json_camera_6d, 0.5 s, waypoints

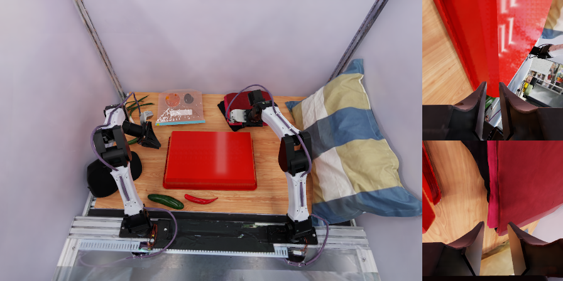R 227 -104 1144, -10 12 99, -4 -99 12, 35. L -248 19 1032, 83 29 47, 55 -38 -74, 19. Camera 995, 1 -53 -85
{"right": {"position": [0.227, -0.104, 1.144], "rotation": [-0.994, 0.028, -0.103, -0.040, -0.992, 0.116], "gripper": 0.035}, "left": {"position": [-0.248, 0.019, 1.032], "rotation": [0.042, -0.879, 0.475, 0.555, -0.375, -0.743], "gripper": 0.019}}

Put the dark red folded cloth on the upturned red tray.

{"right": {"position": [0.229, -0.117, 1.165], "rotation": [-0.995, 0.078, -0.063, -0.081, -0.995, 0.049], "gripper": 0.036}, "left": {"position": [-0.248, 0.019, 1.032], "rotation": [0.042, -0.879, 0.475, 0.555, -0.375, -0.743], "gripper": 0.019}}
